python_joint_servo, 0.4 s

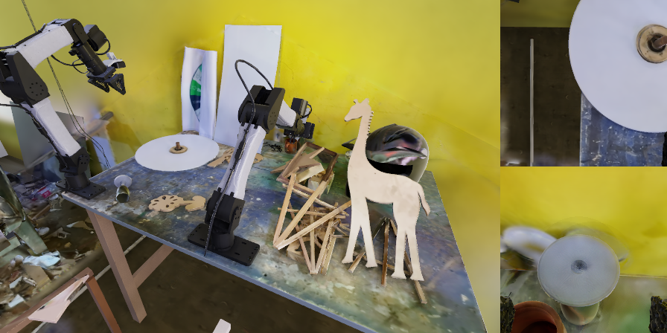R joints -4 131 97 6 -7 -4, 643 -337 113, 88 5 -47, 6 -100 0, 79. L joints 12 77 98 -85 6 10, 274 352 303, 45 0 -89, 0 -100 0, 94. Camera -400 -589 535, 78 38 -50, 44 -90 0
right.servo_j([-0.071, 2.293, 1.687, 0.111, -0.121, -0.062])
right.gripper.move(0.079)
left.servo_j([0.204, 1.350, 1.715, -1.477, 0.099, 0.178])
left.gripper.move(0.094)

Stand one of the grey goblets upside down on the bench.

right.servo_j([-0.062, 2.413, 1.825, 0.093, -0.110, -0.062])
right.gripper.move(0.078)
